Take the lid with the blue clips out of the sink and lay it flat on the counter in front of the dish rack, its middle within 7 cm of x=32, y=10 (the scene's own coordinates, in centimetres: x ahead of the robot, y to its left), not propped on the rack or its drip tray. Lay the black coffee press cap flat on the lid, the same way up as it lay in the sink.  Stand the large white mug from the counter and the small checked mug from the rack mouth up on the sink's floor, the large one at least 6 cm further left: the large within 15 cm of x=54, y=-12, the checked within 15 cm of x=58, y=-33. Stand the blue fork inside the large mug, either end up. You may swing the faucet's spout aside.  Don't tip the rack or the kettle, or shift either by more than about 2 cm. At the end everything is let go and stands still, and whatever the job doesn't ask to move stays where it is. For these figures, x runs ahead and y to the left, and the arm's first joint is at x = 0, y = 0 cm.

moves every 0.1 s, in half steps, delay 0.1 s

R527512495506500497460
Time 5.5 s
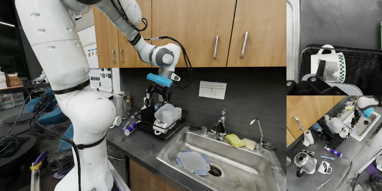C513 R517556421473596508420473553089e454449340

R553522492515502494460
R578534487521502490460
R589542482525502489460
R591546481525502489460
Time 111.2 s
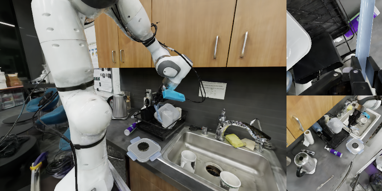C513 R519562432458579545411474462015e461449346

R561552475518498498490
R567552478521496496490
R577556477525496497490
R569546482518498498490
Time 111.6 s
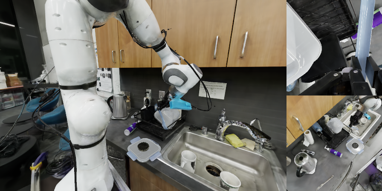C513 R527569428457573553412479457015e468451350

R569548480518498498490
R571550480520494500490
R575552479524494501490
R565544481518494502490
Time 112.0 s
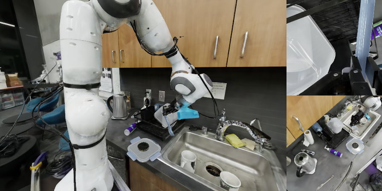C513 R535577425458568560412485454015e478455354

R567548478520494502490
R569550478522494501490
R577556477526494501490
R563546479520496500490
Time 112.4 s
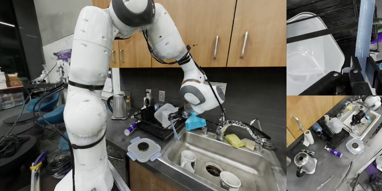C513 R543583422457562565413490451015e488459356

R565552477518494502490
R567556478520494500490
R569556478522494501490
R561572475518494502490
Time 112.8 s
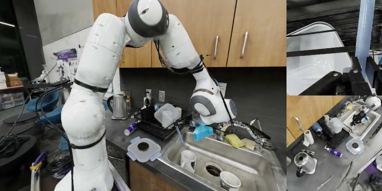C513 R552591419456554572414498449015e500468358

R551586474512494501490
R539596478508496503490
R528598483
R522594486
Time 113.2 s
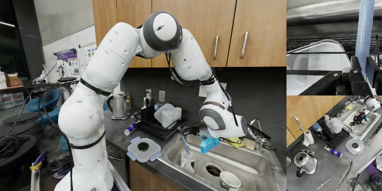C513 R558604415455550574415501448015e510478359

R518584488
R517570490e544556487
R517558490e536546482
R517548490
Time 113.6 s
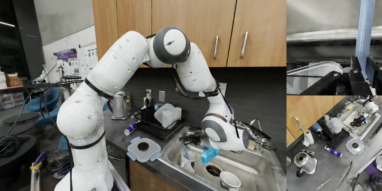C513 R559613414454548574415500447015e516486359

R516546486
R512542485494496497490
R510540487492496497490
R508536487492496497490e514520484
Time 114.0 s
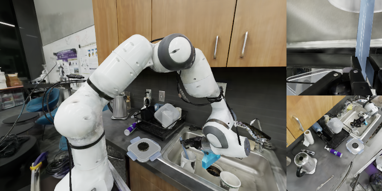C513 R560618413454547576415501448015e520491357

R508536487492496499490e514518480
R506534485492496499490
R508532483492498499490
R506528485492498499490
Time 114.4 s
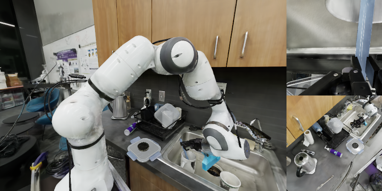C513 R561621413455547576415501448015e521492356

R504522486492496499490
R503520488492496499490
R503518488492496499490
R501516488492496499530
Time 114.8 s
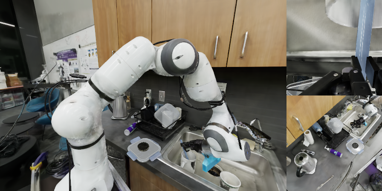C513 R561622413455547576414501448015e522493355

R501516488492496499530
R501514490494498501529
R503510494496500502520
R502506496496500502511
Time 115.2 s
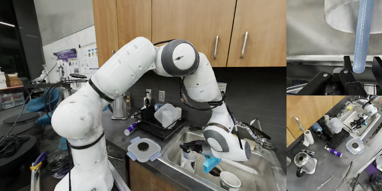C513 R561624411454549574415501447038e522494355

hold
hold
hold
hold
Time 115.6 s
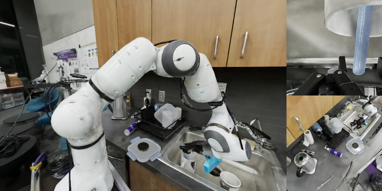C513 R561624411454550573415500447045e522494355

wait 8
R508478483
R520458466
R511420461490498497500
R497384461483498494500
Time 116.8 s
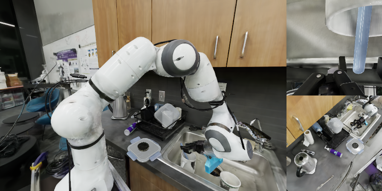C513 R563623408454552572416500446045e520490354

R454358478473496489500e390350495
R414348494464496484500e351324503
R415386500472498485500
R388402507472500481500
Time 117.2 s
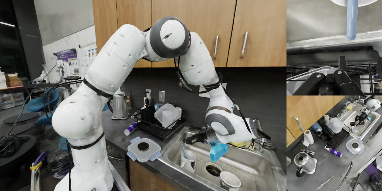C513 R561604407456564563417497444045e509476354

R369414505472504479500
R357412499472506479540
R353398499473506477540
R390416493482504482540
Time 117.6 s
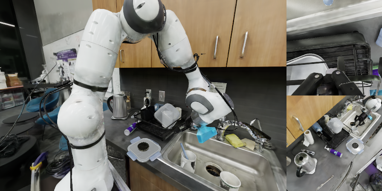C513 R548595409462575554416498445052e492462354

R425410489489504487532
R456406483495504493524
R474430483498504498514
R479454487500504500506
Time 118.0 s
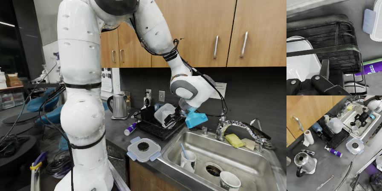C513 R539583410468581549416500446086e474453350

R477476489
R475488491
R479492491
R481490494
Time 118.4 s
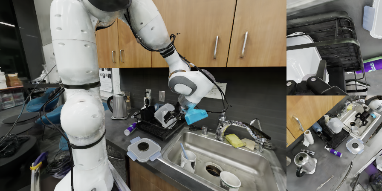C513 R538580409470582549415501447089e470451348

R483488494
R489488495
R494490497
R498494498
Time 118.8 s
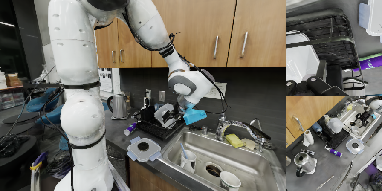C513 R536579408468581550415500447089e469451347

hold
hold
hold
hold
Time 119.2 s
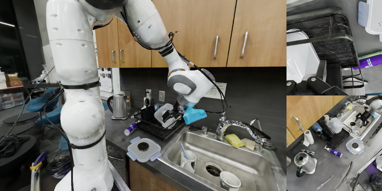C513 R536578408469581550415500447089e468451346

hold
hold
hold
hold
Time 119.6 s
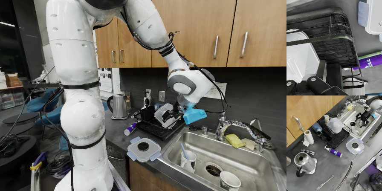C513 R536578408469581550415500447089e468451346

hold
hold
hold
hold
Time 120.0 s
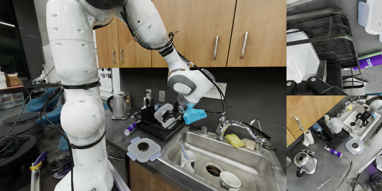C513 R536578408468581550415500447089e468451346

hold
hold
hold
hold
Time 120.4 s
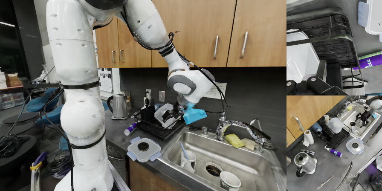C513 R536578408468581550415500447089e468451346

done
